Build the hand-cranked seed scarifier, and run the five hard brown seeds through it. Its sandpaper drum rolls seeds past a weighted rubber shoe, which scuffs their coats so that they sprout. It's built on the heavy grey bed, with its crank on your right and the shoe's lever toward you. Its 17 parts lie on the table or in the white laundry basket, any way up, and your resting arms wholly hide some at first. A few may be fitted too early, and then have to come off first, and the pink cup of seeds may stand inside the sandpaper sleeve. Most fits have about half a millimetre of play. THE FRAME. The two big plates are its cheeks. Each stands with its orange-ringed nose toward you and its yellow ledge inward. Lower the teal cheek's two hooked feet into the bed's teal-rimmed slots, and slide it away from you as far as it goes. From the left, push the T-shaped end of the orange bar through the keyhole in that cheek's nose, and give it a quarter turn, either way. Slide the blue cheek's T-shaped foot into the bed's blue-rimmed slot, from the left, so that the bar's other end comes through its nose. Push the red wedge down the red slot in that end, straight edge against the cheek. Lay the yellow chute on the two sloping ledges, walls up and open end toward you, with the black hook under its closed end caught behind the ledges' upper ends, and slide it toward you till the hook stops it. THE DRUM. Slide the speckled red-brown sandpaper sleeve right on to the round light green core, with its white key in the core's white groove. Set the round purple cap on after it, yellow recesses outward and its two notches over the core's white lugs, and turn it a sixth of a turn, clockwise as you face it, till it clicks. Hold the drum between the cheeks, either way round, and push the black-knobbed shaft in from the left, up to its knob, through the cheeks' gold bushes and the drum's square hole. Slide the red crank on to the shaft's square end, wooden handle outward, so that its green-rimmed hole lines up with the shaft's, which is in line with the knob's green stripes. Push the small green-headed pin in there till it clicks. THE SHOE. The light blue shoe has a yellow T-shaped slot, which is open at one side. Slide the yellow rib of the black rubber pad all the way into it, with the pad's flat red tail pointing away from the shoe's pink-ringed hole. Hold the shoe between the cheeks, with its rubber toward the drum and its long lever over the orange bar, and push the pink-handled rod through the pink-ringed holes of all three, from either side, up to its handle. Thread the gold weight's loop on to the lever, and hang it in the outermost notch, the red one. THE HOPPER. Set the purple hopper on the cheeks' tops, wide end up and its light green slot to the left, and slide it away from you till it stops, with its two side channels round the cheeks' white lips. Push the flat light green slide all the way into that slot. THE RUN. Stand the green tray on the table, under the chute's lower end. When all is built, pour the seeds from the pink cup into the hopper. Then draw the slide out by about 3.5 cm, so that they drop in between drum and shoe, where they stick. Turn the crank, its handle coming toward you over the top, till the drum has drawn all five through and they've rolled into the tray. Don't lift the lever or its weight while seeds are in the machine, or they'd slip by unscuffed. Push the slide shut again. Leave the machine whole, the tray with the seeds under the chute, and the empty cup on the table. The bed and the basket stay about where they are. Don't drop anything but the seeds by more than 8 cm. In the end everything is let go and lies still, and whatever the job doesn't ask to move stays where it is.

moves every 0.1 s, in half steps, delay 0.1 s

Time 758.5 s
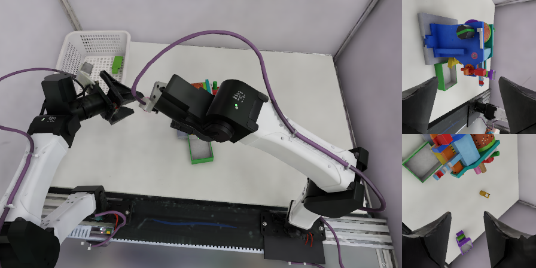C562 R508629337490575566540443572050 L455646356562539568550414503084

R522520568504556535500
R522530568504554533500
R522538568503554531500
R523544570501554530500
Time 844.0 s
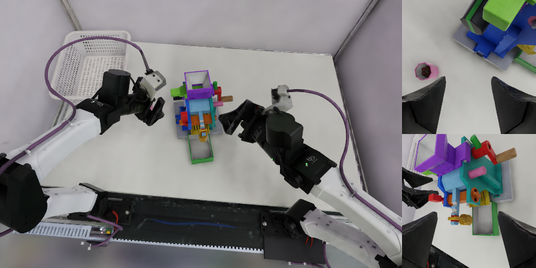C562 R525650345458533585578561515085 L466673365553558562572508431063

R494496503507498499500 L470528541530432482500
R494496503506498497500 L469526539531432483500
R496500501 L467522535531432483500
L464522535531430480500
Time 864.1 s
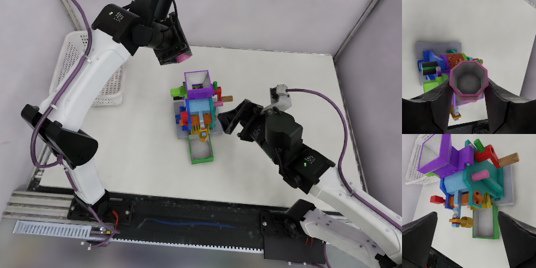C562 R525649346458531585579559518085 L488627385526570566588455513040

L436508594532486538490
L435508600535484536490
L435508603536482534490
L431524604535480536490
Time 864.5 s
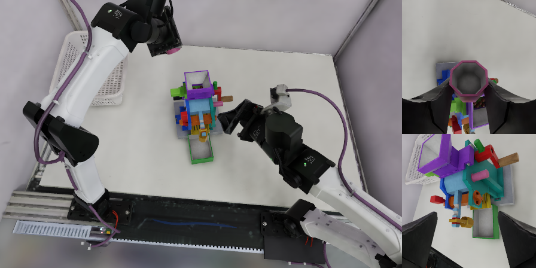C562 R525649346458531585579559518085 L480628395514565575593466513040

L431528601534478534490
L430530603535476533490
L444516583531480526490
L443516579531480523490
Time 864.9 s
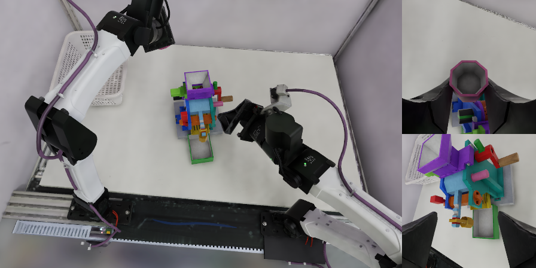C562 R525649346458531585579559518085 L471635406501558582596476516040

L440522576532478522490
L429538579534474523490
L437524562528478520490
L437512556532476519490
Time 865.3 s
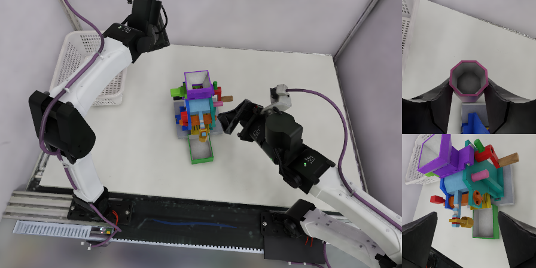C562 R525649346458531585579559518085 L464644414491552585596482521040

L434508553537476517490
L425528549535474519490
L416536540532472519490
L418526536537472517490
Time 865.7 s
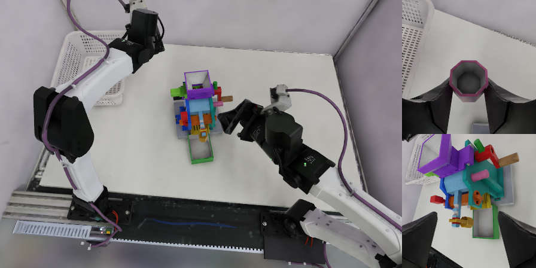C562 R525649346458531585579559518085 L456653419483544588596487526040

L425520532538474516490
L438532522534476517490
L446540519532478519490
L455546517528480517490
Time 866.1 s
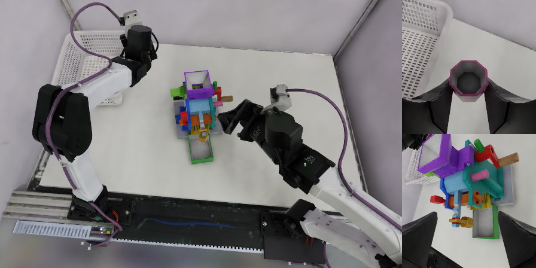C562 R525649346458531585579559518085 L448660421474533591595489531040

L477562514521488516490
L496570513515492516490
L510568510514496514490
L524568507510500513490
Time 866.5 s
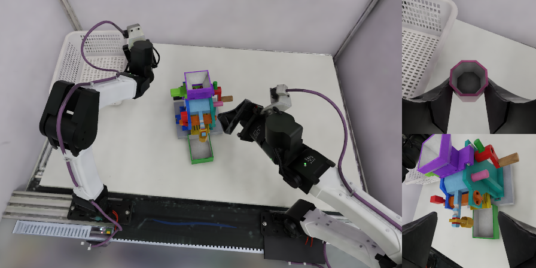C562 R525649346458531585579559518085 L447672423472528592595492531040

L534570503507504513490
L542572500504506513490
L530554499504504510490
L528560495504504510490
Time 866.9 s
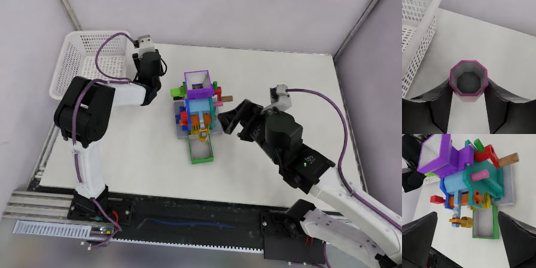C562 R525649346458531585579559518085 L454683424476527593597496526040

L530564493503506509490
L530562493503506509490
L521570490500504508490
L516568490503502509490
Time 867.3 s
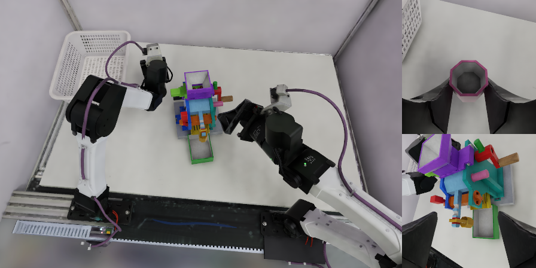C562 R525649346458531585579559518085 L458692424480528594598498522040

L506556492506500506490
L500550492506498506490
L497538491504498504490
L497526494507496504490
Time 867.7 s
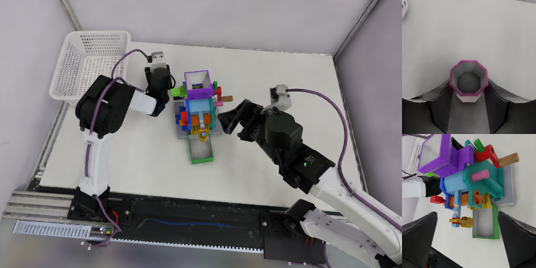C562 R525649346458531585579559518085 L460699424481528594598499520040

L496518493507496504490
L494514491504496504490
L496512490503496506520
L494510489503496506520
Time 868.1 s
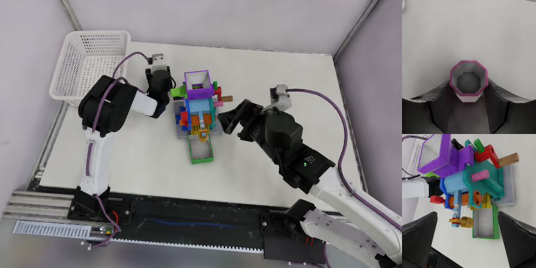C562 R525649346458531585579559518085 L460700424481527594598498520040

L494510489503496506519
L494510489503496506500
L493512490500496506500
L492512491500496506500
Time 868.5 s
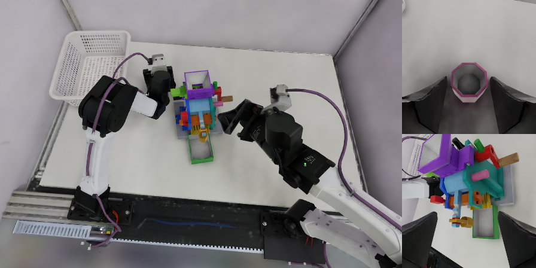C562 R525649346458531585579559518085 L460700424482525595598499519059

L492510494
L493494496
L497478500
L500458500
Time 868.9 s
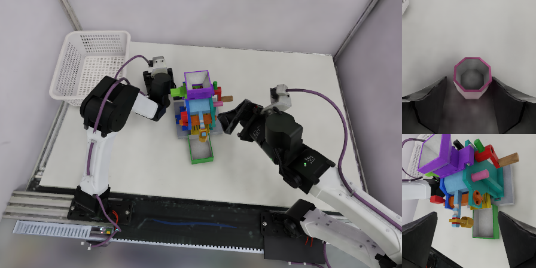C562 R525649346458531585579559518085 L459702423479525595598501521059

L500442500
L501432501
L501424501
L503438503
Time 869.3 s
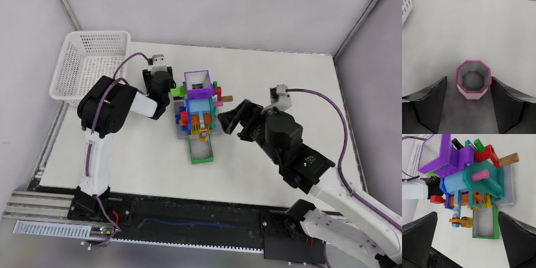C562 R525649346458531585579559518085 L459697423479525594598501521059

L501456501
L503468503
L503470503
L504468504
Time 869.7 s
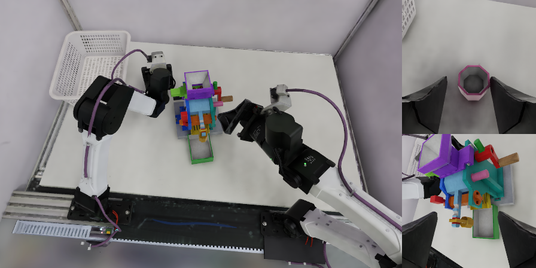C562 R525649346458531585579559518085 L459696423479526594598502521059

L504466504
L504466504
L504468507
L504480507
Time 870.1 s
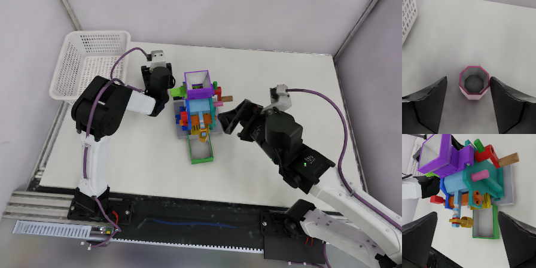C562 R525649346458531585579559518085 L459693422479526594598502521059

L504492507
L503498506
L503500503
hold
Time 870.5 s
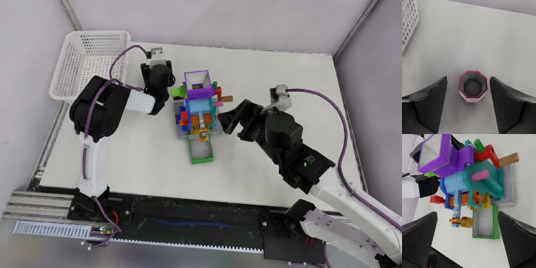C562 R525649346458531585579559518085 L459691423479525594598501521059

L501504501
L501504501
L501504501
L501504501
L501504501
L501504501
L500504500
L500506500
L500506500
R500506508501492496500 L497492497497504500500
R500512517504484490500 L494480497494510503500
R500518528510472485500 L497468494493518504500
R501522538517462478500 L497454491494522506500
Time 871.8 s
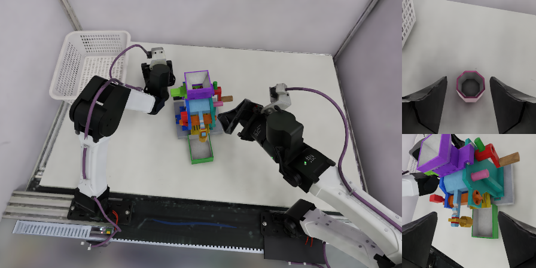C562 R525651348455532584579558520085 L460691423483527595598502517059

R500522537524452476500 L494442489494524506500
R498518533529446475500 L496448482491526508500
R497512528533442476492 L497452466486536511500
R497508525534442475492 L500452455483544514500
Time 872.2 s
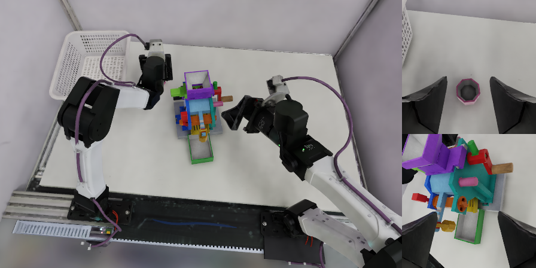C562 R528655355444532577580547538083 L462680423494527596600502506059

R496508524537440475490 L502450439481552515500
R498506524537440475495 L502452431481556515500
R500502528538440476493 L508464419480560517500
R501494533540442478495 L511478414479562518500
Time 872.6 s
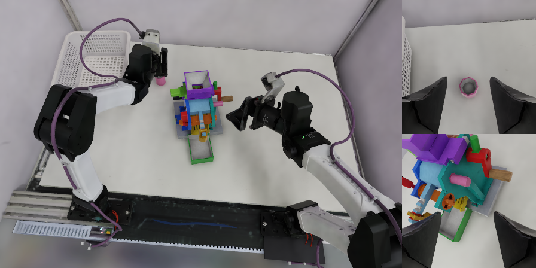C562 R530662359431534564572535559073 L462666416515530594598505482059

R501488535540440478492 L512492407477562520500
R504490535541440476494 L512498404476562521500
R505496534538442476492 L512506401476562521500
R510510527533442476495 L514510403476562521500
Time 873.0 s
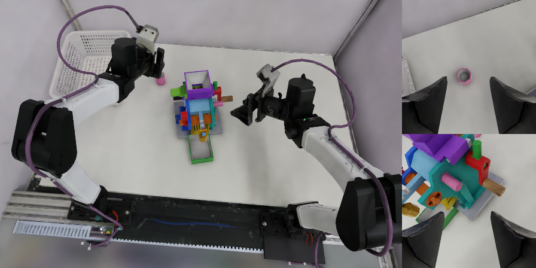C562 R531661367421533551558517579063 L463660405537537585589510456059

R510516524530442476492 L512508407477562520500
R511520523528442478495 L514502411479562518500
R513520521527444479500 L514488414483564517500
R514522520526446480500 L512482412484564513500
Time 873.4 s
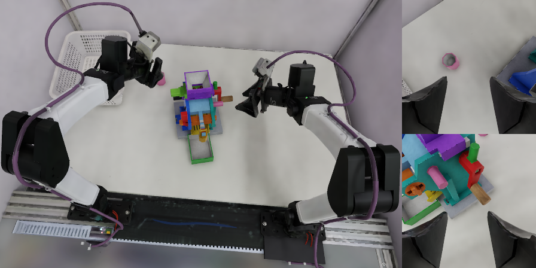C562 R533664374414537536539499592056 L465659394555549568574511433059

R513522518523448483500 L512480407484564510500
R514522517520448483500 L512480404483564508500
R514524511519448485500 L512474398483564503500
R514524506517448483500 L512468395484566498500
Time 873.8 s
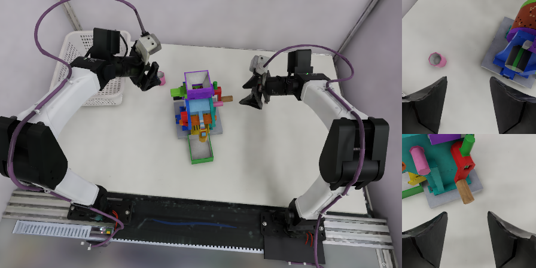C562 R535666382413543522516483597056 L466654385568555549552511415059

R513524493513452487500 L512466395485562493500
R510518482509456492500 L511470400483556489500
R507514473504464496500 L512480412483546489500
R495512472500472500500 L520496427483536489500
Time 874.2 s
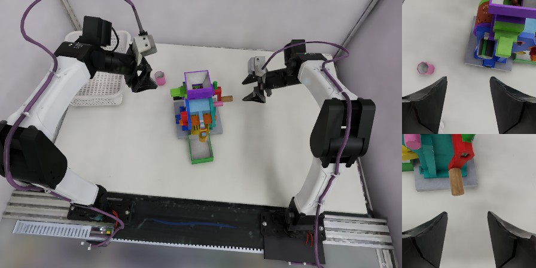C562 R536670385413549509494473596056 L466646374579554530530509405059

R486512474499478501500 L529506441483530489500
R480512477497482503500 L533510451486524489500
R476512481496484501500 L534508461487520490500
R475508483494488503500 L531508469490516490500
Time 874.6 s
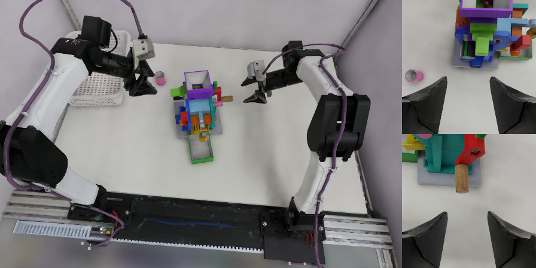C562 R536672384414550503486470594056 L469646369583553521521505402059

R475508483493492504500 L527514476489512491500
R479506484493496504500 L523518483490508493500
R480510486493498504500 L526522486489506494500
R480512486490498504500 L524526487489506494500
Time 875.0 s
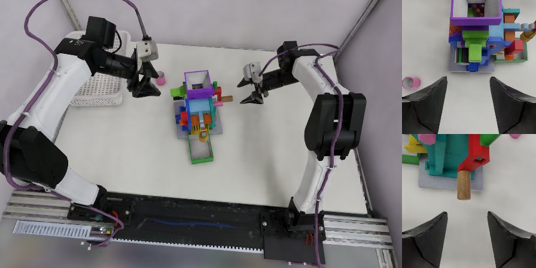C562 R533672384414550501483469594056 L472645368584551518518506402059

R485510484489500503500 L518528487487504496500
R487506484489500503500 L510530487486502497500
R493506484489500503500 L506530486486502497500
R494506483489500503500 L506530483486502497500
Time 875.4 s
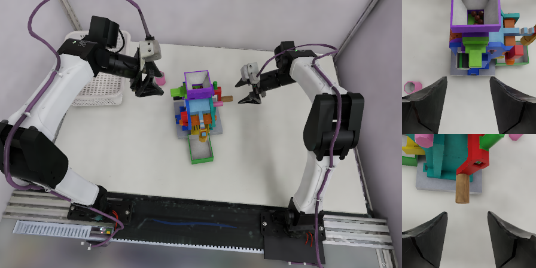C562 R531673384413550501483469593056 L473645369584550519517507402059

R496506482489500503500 L506530483484502498500
R496506482489500503500 L506528483484502498500
R494506483489500503500 L506522486486504497500
R494502486491500503500 L504516487489504497500
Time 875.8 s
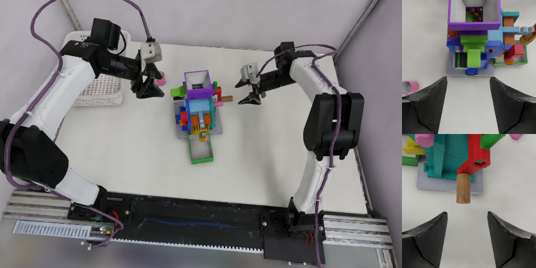C562 R531674384413550501483470594056 L473647368584551517517504402059

R494500489493500504500 L502510490492502497500
R497500491494500503500 L502504490
R497496494 L500498492
R497494497 L499496496
